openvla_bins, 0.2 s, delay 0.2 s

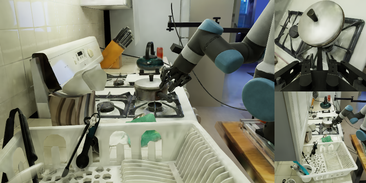R 122 -18 905, -46 70 55, 87 22 44, 36. Camera 365, 0 -95 -31

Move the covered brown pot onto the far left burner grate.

125 133 132 128 128 128 107
